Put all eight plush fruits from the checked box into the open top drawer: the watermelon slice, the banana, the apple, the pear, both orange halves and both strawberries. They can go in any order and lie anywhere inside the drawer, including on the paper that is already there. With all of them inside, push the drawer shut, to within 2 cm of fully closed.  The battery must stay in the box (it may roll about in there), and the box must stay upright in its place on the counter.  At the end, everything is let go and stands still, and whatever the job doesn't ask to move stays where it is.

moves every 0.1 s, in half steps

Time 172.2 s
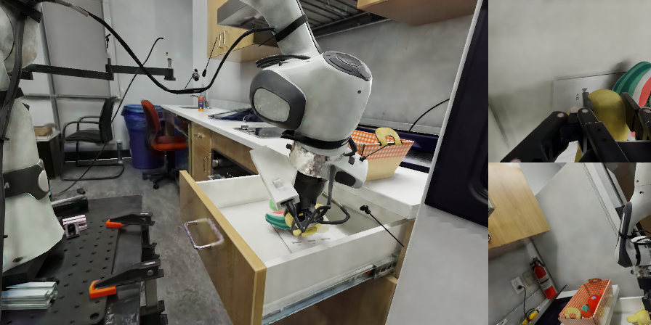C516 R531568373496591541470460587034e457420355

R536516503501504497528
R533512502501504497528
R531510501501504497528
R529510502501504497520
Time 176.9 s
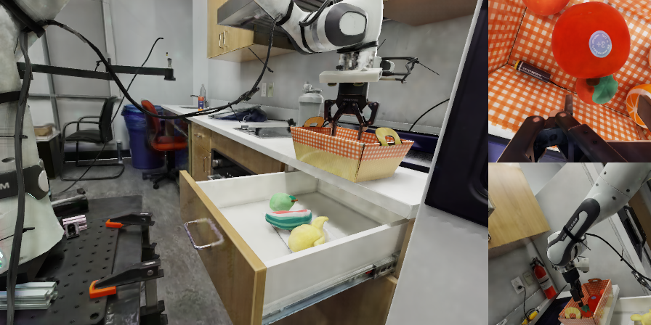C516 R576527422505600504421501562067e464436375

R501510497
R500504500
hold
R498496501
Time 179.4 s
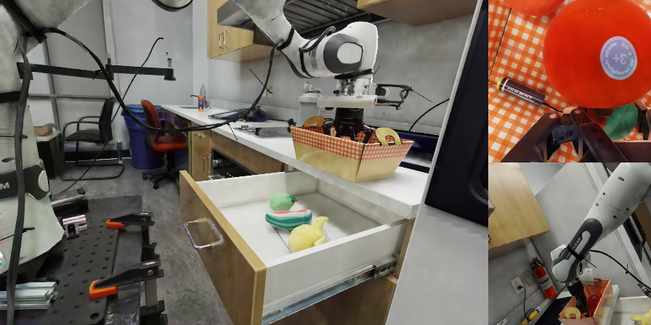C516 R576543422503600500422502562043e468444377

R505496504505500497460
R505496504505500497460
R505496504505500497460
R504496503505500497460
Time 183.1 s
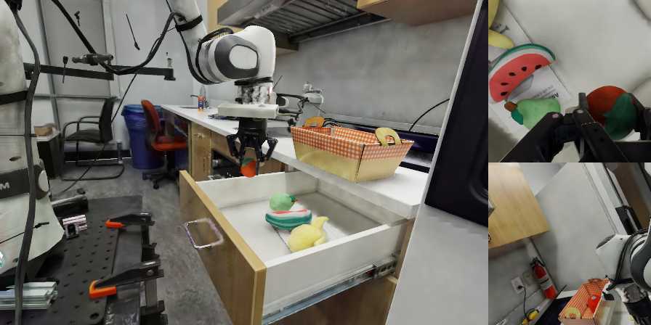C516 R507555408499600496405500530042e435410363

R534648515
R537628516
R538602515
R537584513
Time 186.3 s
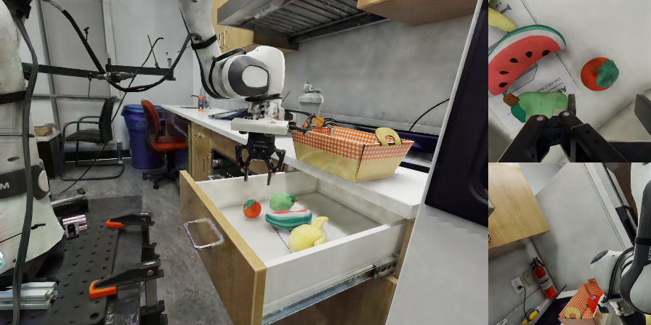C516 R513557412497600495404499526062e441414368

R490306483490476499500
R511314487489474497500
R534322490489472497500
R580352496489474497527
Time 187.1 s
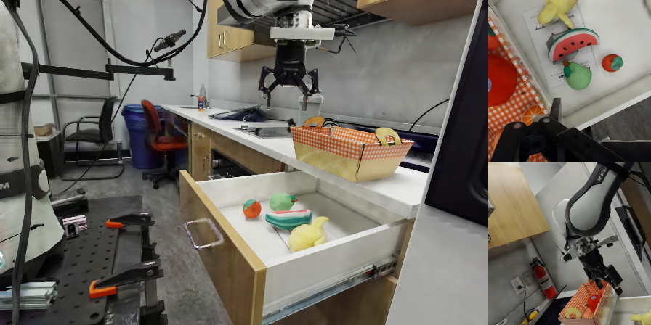C516 R529511411500599490400500504089e432407358

R718526520487484501500
R709536525488486500500
R698536531491486500500
R662554526493490499500
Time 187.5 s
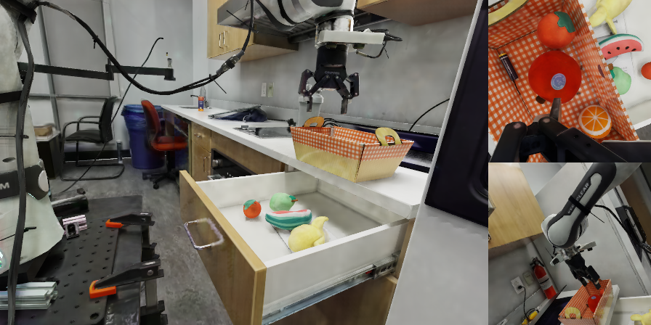C516 R558512412500599485400499495089e452422369

R629568522493492499500
R587572516495496498500
R555566513
R535546513
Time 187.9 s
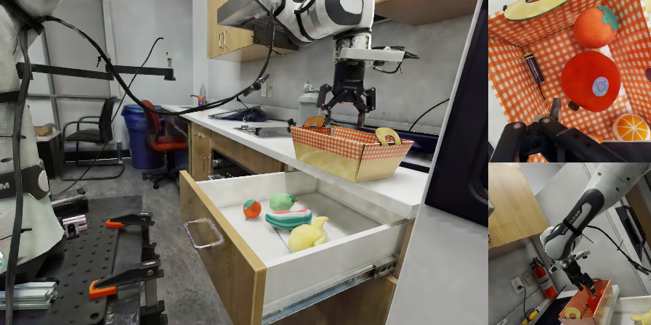C516 R569520412499599483400498493089e462433373

R525526511
R520514512
R518512511
R517514509
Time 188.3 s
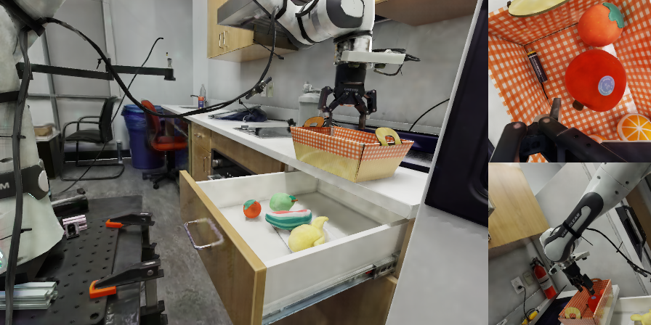C516 R570521413500599483400499493089e463435374

R513516507
R510514506
R508508502
R505502502
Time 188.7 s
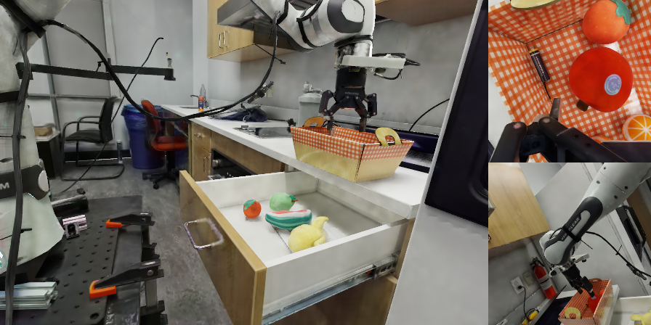C516 R571523414500599483400499493089e464437374

R503498501
R502496499
hold
hold
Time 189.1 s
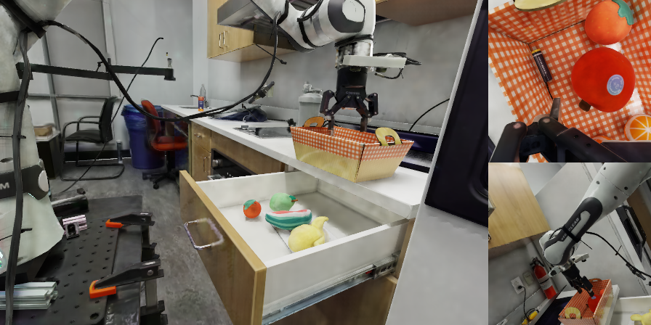C516 R572523414501598483400499493089e464437375

hold
hold
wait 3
R491516496500498500500
R485530494
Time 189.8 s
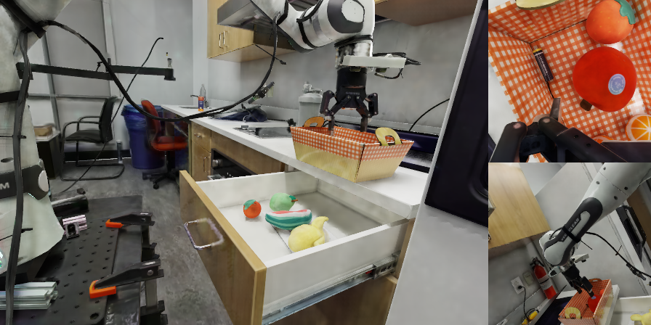C516 R572524414501598483400500492089e464437375

R482542492501494502500
R478544489501494502500
R482538489
R484530488
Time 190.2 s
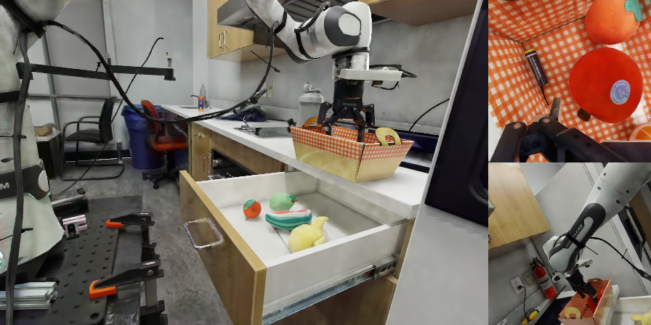C516 R571531413501599483400500492089e464437375

R487524489
R490524490
R495526491
R500530491
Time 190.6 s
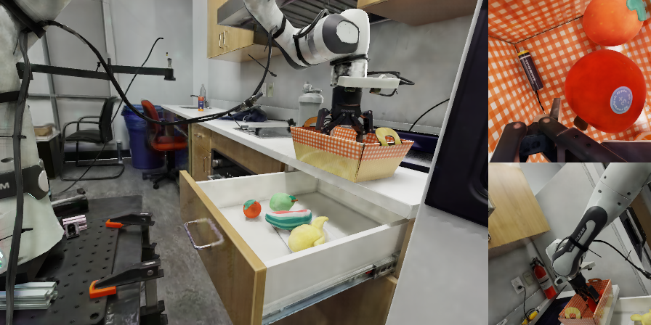C516 R570535412501599483400500492089e464437375

R504532491
R509534491
R509526492
R508518493
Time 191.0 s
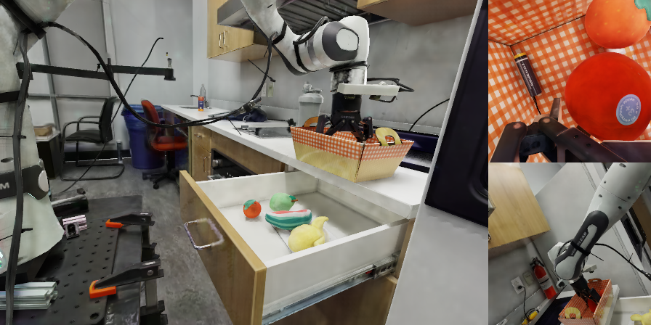C516 R571539411501598483400500492089e465438375

R507506496500496500460
R509498500500496500460
R509496500501496502460
R506496499501496502460
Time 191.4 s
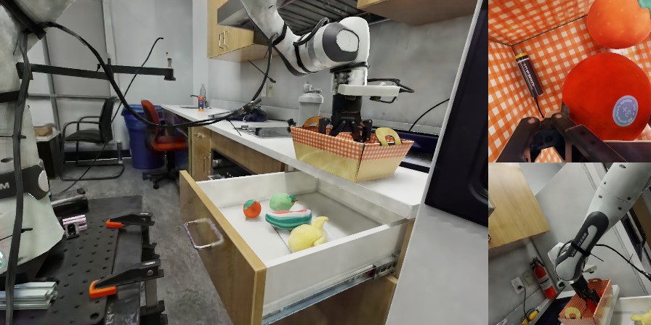C516 R571539412502599483400500492073e465439375

R506498499499496503460
R505500497499496503460
R505500497499496503460
R505500497
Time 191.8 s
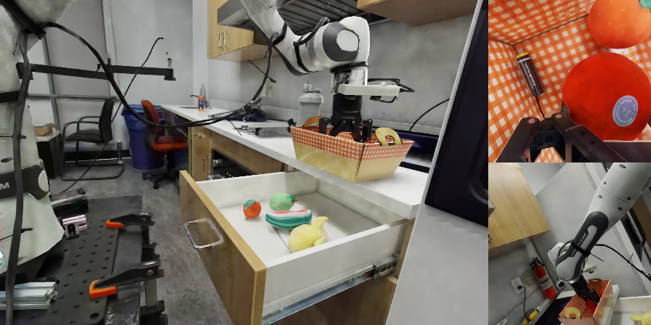C516 R571539412502599483400501491073e465439375

R503500498
hold
hold
hold
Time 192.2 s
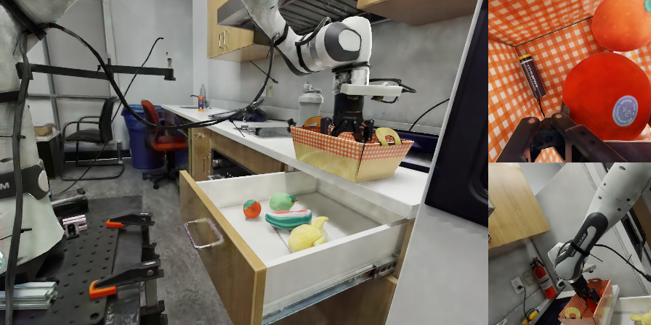C516 R572539411501598483400500490073e466440375

hold
hold
hold
hold
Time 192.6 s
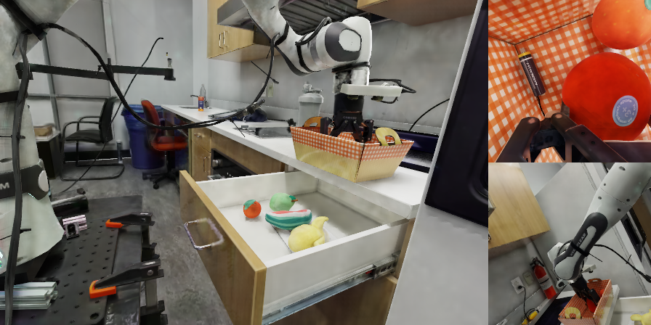C516 R572539412501599483401499490073e466440375

hold
R498482501
R498464501
R495418507
R491380509
R483354510
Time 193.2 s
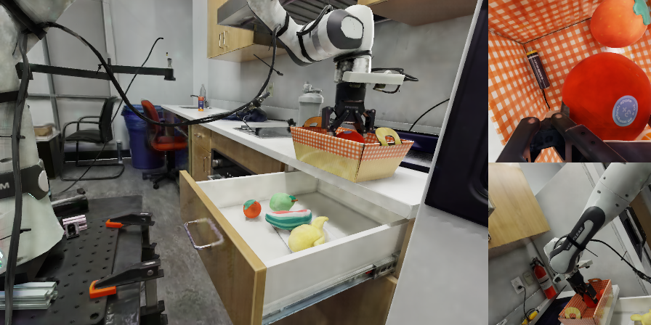C516 R572529413501598482401499490073e465438374

R474348508
R461374499502502499490
R452404492500506500490
R423436472500524500490
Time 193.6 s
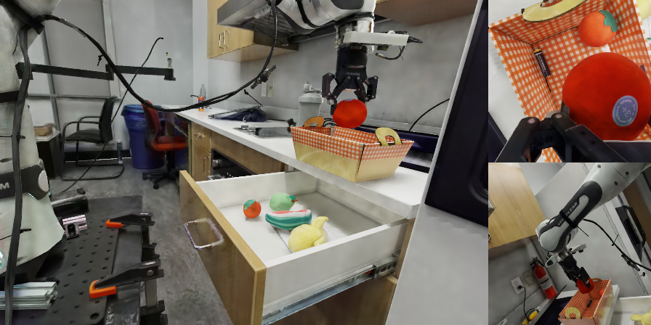C516 R569510413501599484400499492073e460431372

R395456456498542501490
R357476433497558499490
R328484415497568499490
R311496404499574498490
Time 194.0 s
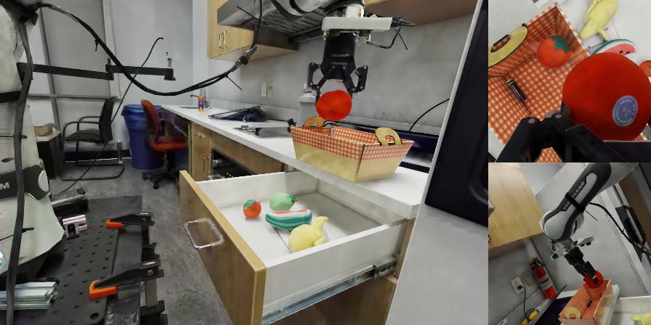C516 R557506407496598482401498513073e453422368

R304504399501576497490
R313524403502576495490
R326540412503574494490
R357552429503564494490
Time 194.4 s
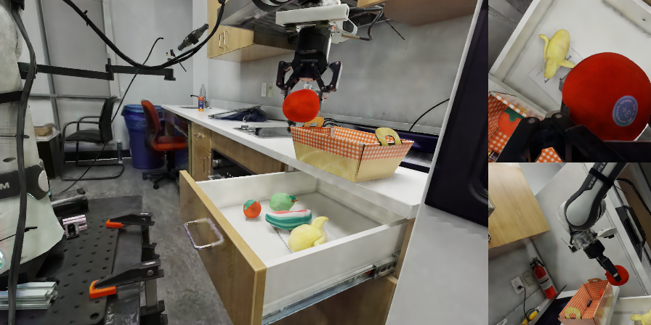C516 R532508393488598483414499552073e435408357

R382558445503554494490
R402578456503538494490
R412598462504524495490
R426632470504514495490
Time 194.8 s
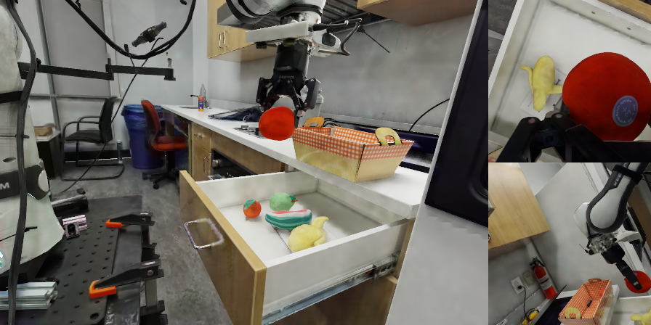C516 R520519387486598485424499565073e429405352

R437658473504510495490
R455676482504508495490
R471686489503508496490
R483682494503508496490
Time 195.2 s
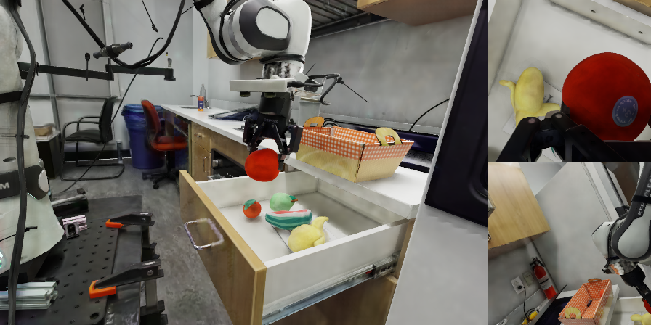C516 R514541384488598486424500565073e433407355

R491676496503510498490
R495650498503508498490
R496626500503508498490
R498598501503506498490
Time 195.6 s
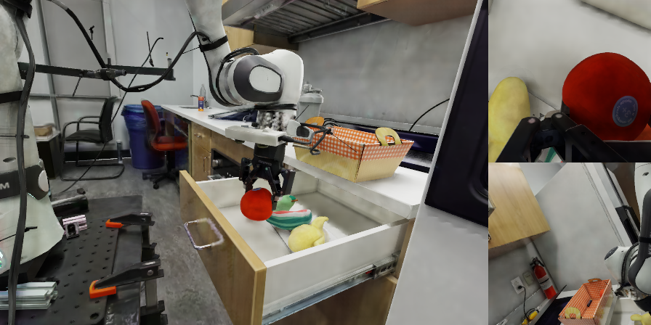C516 R512567384487598485425500566073e446416365

R503578501503504498490
R504558500503504498490
R505546497503504498490
R505528497505506497490
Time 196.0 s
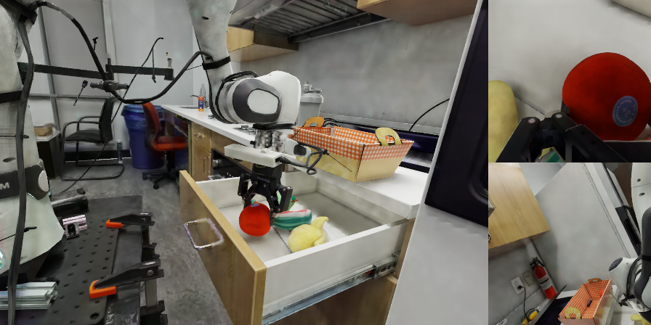C516 R512576384487598485425500566073e452421368

R504514495505506497490
R503504496505504497516
R502500495503504498516
R500500496503504498516
